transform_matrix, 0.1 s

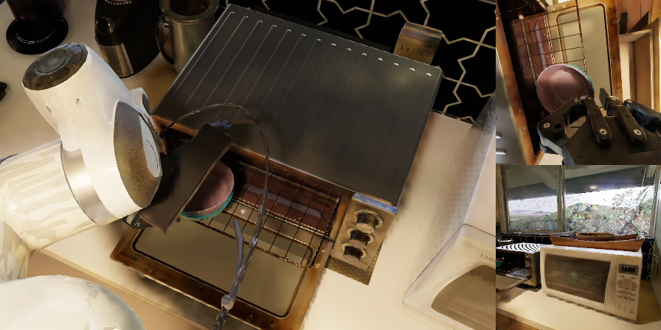R 280 -392 455, -17 -16 -97, 5 98 -17, 19. Camera 0 -143 1145, 28 -46 -84, -85 -52 0
matrix: -0.985 0.048 -0.167 0.280 0.076 0.983 -0.165 -0.392 0.157 -0.175 -0.972 0.455; gripper: 0.019

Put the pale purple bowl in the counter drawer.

matrix: -0.985 0.035 -0.167 0.287 0.061 0.987 -0.149 -0.396 0.160 -0.157 -0.975 0.456
